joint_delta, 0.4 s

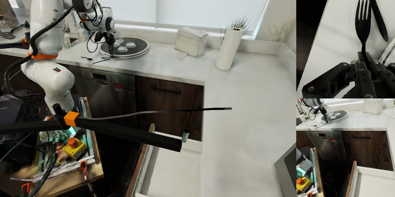R joints 35 24 20 -111 -9 133 75, 363 502 44, -4 2 -100, 28 96 1, 8. Camera 157 -695 615, 30 70 -65, 92 -40 0

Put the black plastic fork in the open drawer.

R493471510506529456487493
